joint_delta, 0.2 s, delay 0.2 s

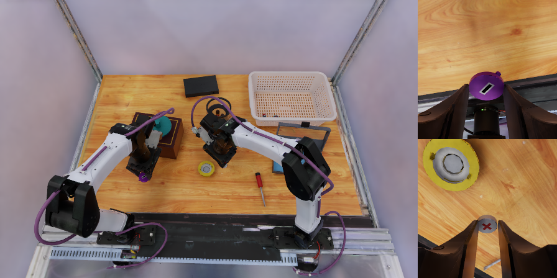R joints 47 110 84 -51 -2 -3, 258 -29 77, 13 19 -97, 76 -65 -2, 23. L joints -15 78 56 -63 -1 0, 195 253 101, 8 -1 -100, -26 -97 -1, 41. Camera -167 0 976, 50 3 -86, 2 -100 -2

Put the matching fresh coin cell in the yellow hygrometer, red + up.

R549576587494520520477 L500500500500500500459
